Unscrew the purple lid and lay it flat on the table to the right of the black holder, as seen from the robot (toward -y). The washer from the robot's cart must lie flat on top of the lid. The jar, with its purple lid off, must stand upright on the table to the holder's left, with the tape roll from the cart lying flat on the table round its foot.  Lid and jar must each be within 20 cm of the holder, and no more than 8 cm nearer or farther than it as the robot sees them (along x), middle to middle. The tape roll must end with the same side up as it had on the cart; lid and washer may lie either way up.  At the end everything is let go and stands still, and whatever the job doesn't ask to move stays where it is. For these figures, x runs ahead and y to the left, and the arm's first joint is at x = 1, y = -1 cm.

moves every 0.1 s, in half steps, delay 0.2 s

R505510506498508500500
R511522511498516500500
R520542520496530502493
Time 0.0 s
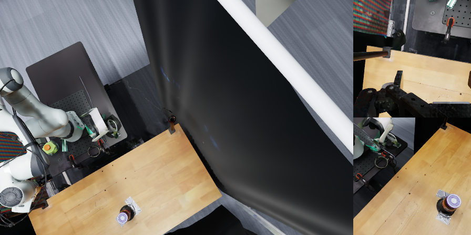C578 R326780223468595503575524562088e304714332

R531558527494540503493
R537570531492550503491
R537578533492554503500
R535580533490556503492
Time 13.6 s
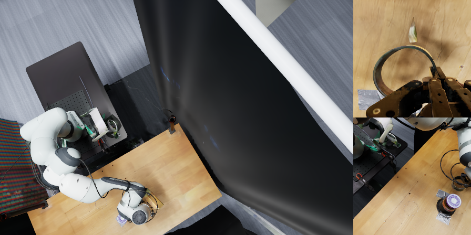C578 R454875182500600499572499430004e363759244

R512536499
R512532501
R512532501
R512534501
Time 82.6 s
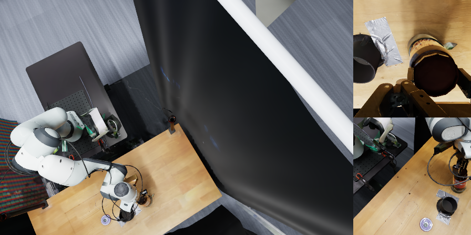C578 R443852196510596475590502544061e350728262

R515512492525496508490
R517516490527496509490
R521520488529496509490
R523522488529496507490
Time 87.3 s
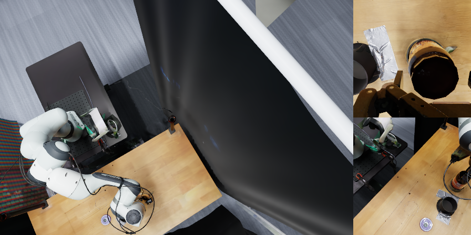C578 R447855191497600503589501545088e356742251

R480394538
R477392552
R477414552506500501500
R476436547506500499500
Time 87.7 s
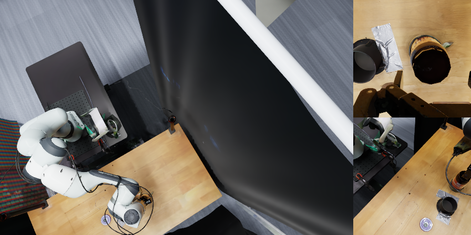C578 R446842192497600500589503545088e354737255

R481466534508500499500
R486486525508500499500
R492498519508500499500
R496502517508500499500
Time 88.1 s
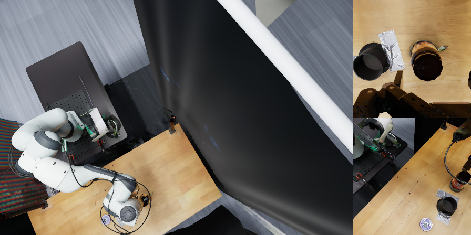C578 R444834196496600500589504545088e351731260

R500500516508500497500
R501498514508500497500
R501496512506500497500
R501496506
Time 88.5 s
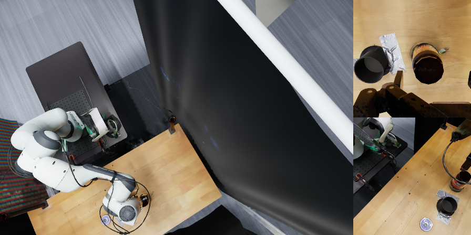C578 R443834197496600501589503545088e351730260

R500498504
hold
hold
hold
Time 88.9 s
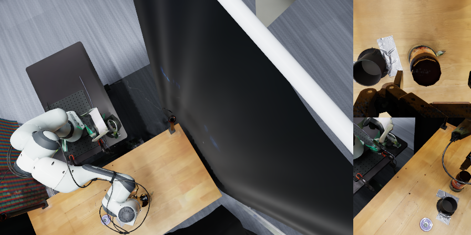C578 R443834198497600503589501545088e350730260

hold
hold
hold
hold
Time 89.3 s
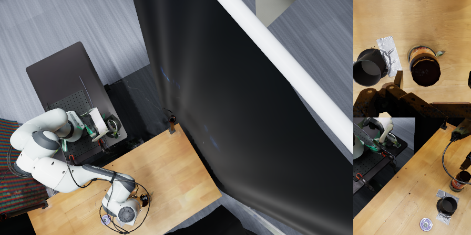C578 R444834198497600503589501545088e350730260

hold
hold
hold
hold
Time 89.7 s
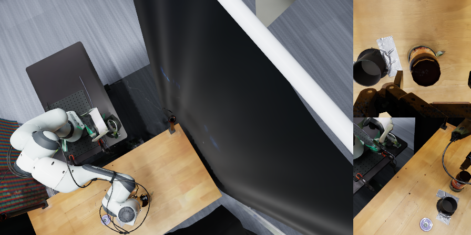C578 R444834198497600503589501545088e350730260

hold
hold
hold
hold
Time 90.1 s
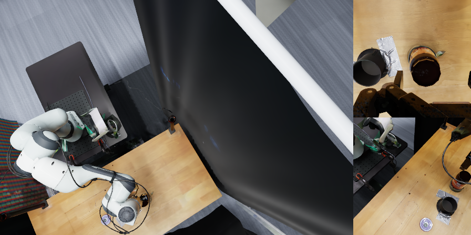C578 R443834198497600503589501545088e350730260

done
